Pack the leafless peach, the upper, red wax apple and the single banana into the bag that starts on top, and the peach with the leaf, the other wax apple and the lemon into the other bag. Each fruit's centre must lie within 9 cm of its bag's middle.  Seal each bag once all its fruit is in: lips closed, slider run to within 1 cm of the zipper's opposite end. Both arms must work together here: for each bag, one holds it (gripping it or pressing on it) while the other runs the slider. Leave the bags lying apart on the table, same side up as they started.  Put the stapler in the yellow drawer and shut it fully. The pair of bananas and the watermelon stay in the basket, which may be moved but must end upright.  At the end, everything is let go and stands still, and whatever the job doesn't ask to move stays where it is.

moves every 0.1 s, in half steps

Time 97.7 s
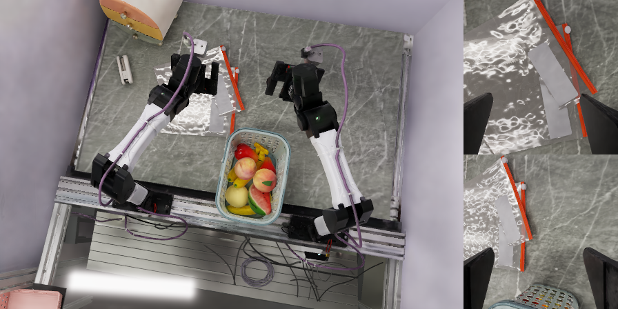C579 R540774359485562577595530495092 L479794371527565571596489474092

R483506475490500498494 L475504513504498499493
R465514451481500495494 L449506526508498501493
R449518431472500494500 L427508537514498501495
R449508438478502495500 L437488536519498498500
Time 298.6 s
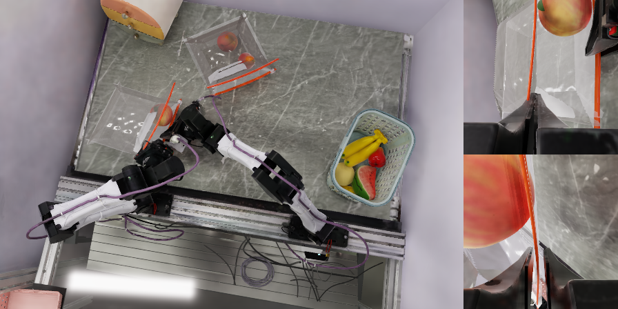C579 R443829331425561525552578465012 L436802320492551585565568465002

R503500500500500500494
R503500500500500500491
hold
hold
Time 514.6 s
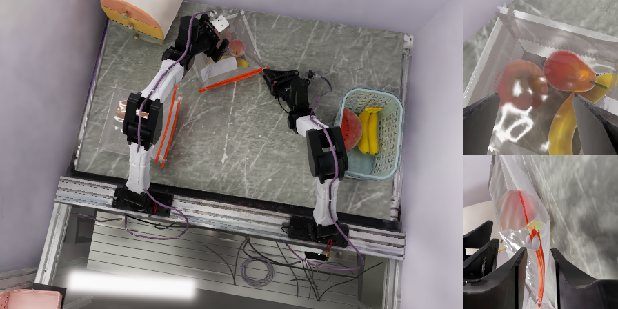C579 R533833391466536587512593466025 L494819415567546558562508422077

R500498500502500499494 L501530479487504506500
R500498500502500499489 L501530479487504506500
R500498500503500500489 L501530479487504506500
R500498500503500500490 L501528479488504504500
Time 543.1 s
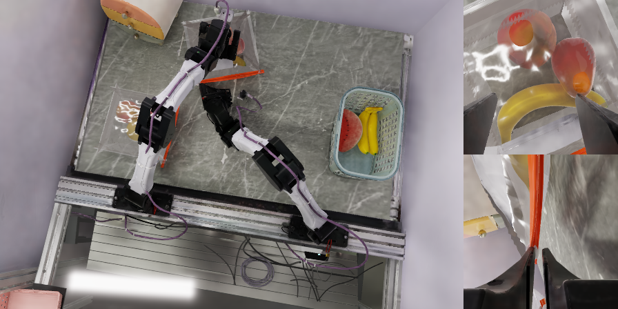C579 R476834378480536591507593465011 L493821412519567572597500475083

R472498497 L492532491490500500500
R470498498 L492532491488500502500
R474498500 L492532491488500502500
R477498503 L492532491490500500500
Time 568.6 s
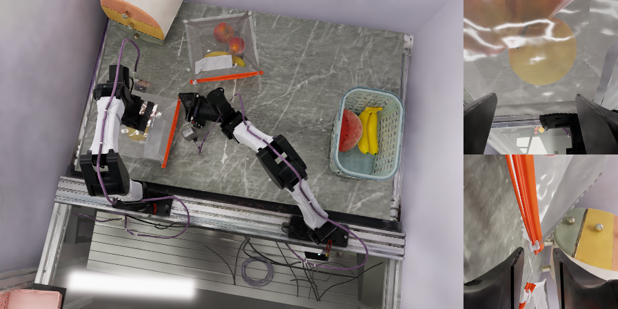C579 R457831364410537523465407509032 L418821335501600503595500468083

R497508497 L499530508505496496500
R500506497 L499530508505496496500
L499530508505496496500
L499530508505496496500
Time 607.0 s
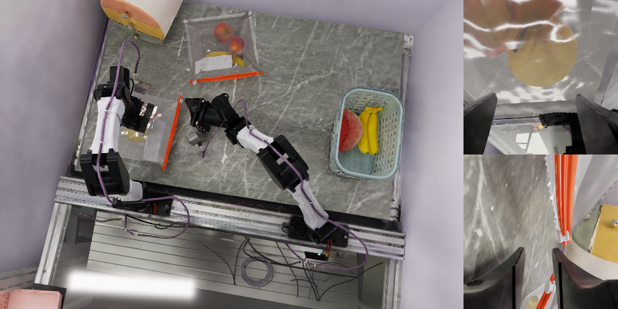C579 R462836361411539525463408513030 L418822334500600501595500469083

R492478499505498503500 L502524522511498494500
R493480498504498505500 L502524522511498494500
R493484498 L503524523511498494500
R493486498 L503524523511498494500
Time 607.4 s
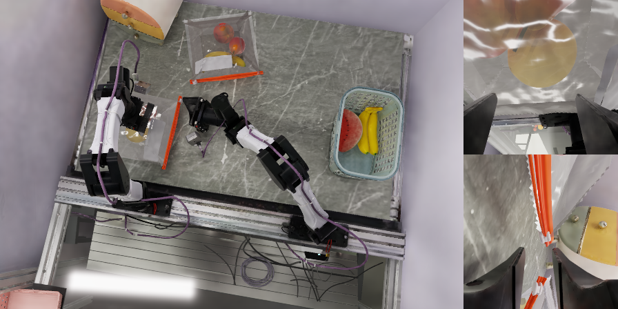C579 R458828360408532523469405506031 L418822334500600501595500469083

R503506500 L502522522511498494500
R536572512486512483500 L504522520509498492500
R562640529472520469500 L504522520509498492500
R564660531467522465500 L504522520511498494500
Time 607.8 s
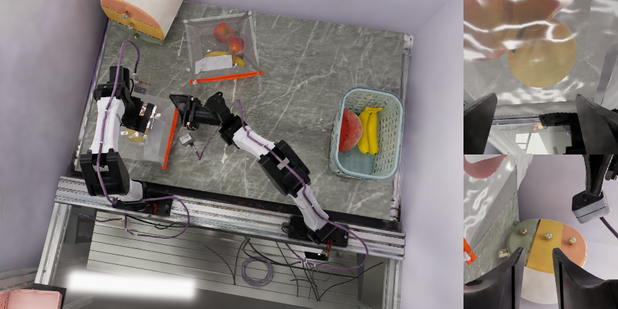C579 R452814357404520519479402494031 L418822334500600501595500469083

R559656524468520467500 L504522520511498494500
R547642513470516470500 L504522520511498494500
R527602498478510476500 L504522520509498492500
R512546496487504487500 L504522520509498492500
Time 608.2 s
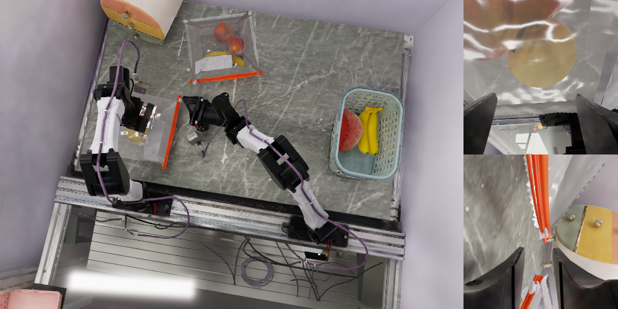C579 R461833361410535525466406509031 L418822334500600501595500469083

R496504493496500495500 L504522520509498492500
R492490494 L504522520511498494500
R491486495 L504522520511498494500
R491482495 L504522520509498492500
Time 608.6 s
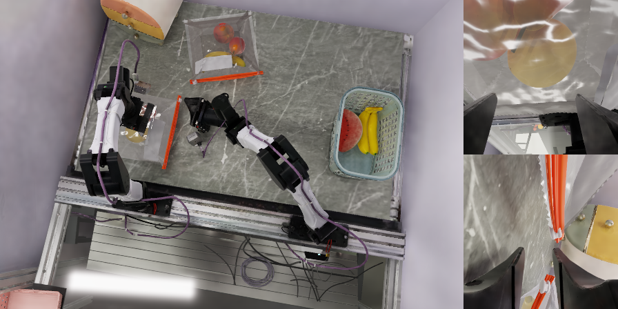C579 R462835361411538525464407511031 L418822334500600501595500469083

R489480496 L504522520509498492500
R489480496 L504522520509498492500
R490480498 L504522520511498494500
R492480499 L504522520511498494500
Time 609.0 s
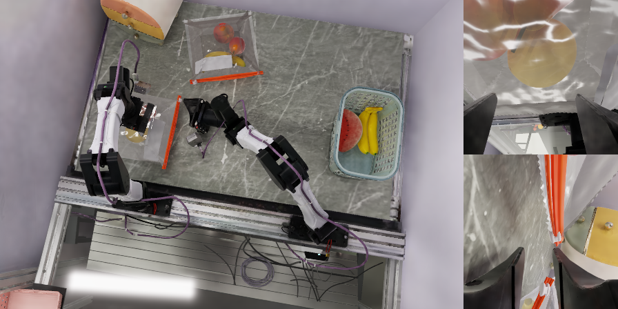C579 R461835360411538524464407511031 L418822334500600501595500469083

R496480501 L504522520511498494500
R497480503 L504522520509498492500
R497482503 L504522520509498492500
R495482507503496503500 L504522520509498492500
R495484509503492503500 L504522520511498494500
R496484508503492503500 L504522520511498494500
R501494507501494502500 L504522520511498494500
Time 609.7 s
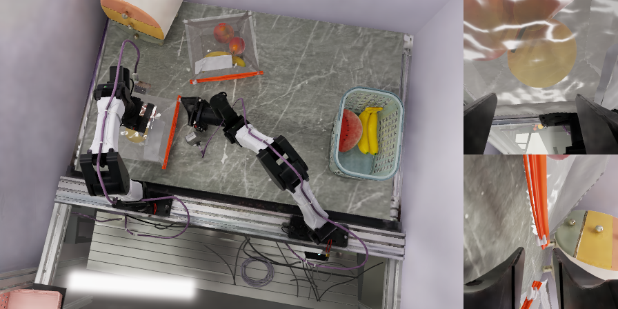C579 R459832361409536522465407508031 L418822334500600501595500469083

R508508506 L504522520509498492500
R511510507 L504522520509498492500
R510510510 L504522520509498492500
R509510508 L504522520511498494500
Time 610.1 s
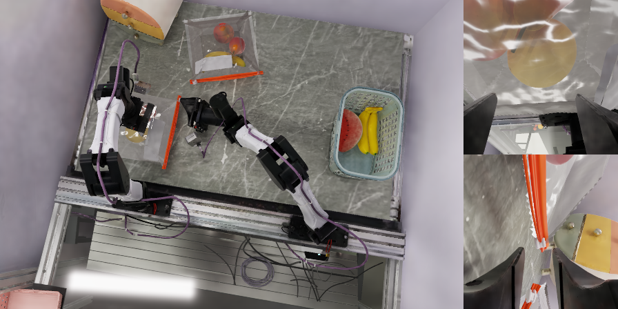C579 R458832360409536520465407507031 L418822334500600501595500469083

R505508506 L504522520511498494500
R505508506 L504522520511498494500
R504508505 L504522520509498492500
R503510500 L504522520509498492500
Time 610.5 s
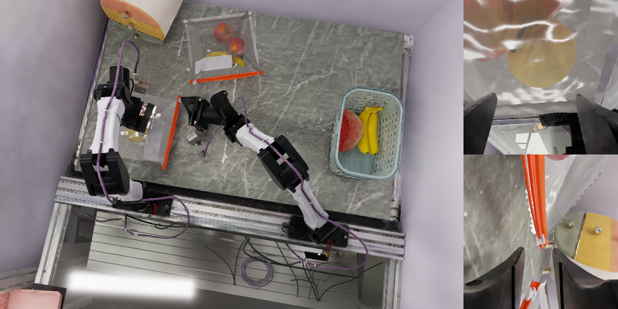C579 R459831361409536521465407507031 L418822334500600501595500469083

R502510499 L504522520509498492500
R500510497 L504522520511498494500
R502510499 L504522520511498494500
R500510497 L504522520511498494500
R502510499 L504522520509498492500
R502510499 L504522520509498492500
R502510499 L504522520509498492500
R502510499 L504522520511498494500
R502508499 L504522520511498494500
R502508499 L504522520511498494500
R500506500 L504522520509498492500
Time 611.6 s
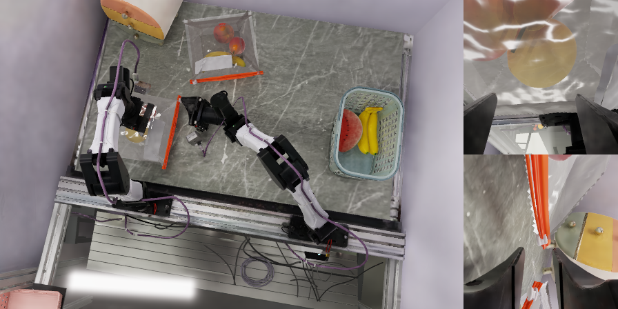C579 R459832361409536521465407508031 L418822334500600501595500469083

R500504500 L504522520509498492500
L504522520509498492500
L504522520511498494500
L504522520511498494500
L504522520511498494500
R498498501 L504522520509498492500
R496498501 L504522520509498492500
R494498502 L504522520511498494500
R493498504 L504522520511498494500
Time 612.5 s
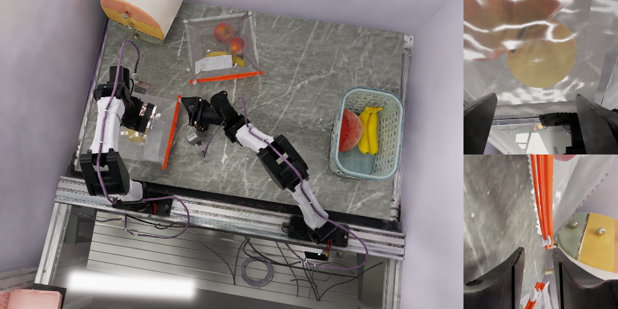C579 R459833361409536520465407508031 L418822334500600501595500469083

R494496505 L504522520511498494500
R492492506 L504522520509498492500
R494490508 L504522520509498492500
R495490509 L504522520511498494500
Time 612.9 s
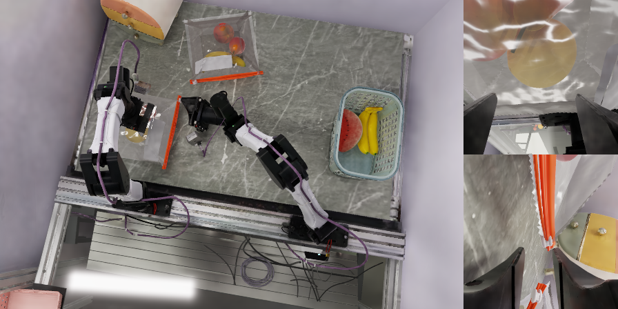C579 R459833361409536520465407508031 L418822334500600501595500469083

R496492508 L504522520511498494500
R497494505 L504522520511498494500
R498494504 L504522520509498492500
L504522520509498492500
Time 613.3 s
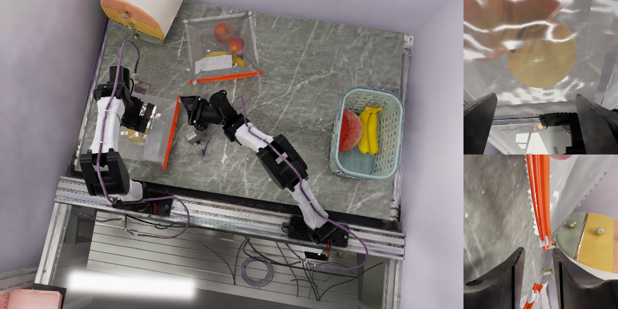C579 R458832362409536521465407507031 L418822334500600501595500469083

L504522520511498494500
L504522520511498494500
L504522520511498494500
L504522520509498492500
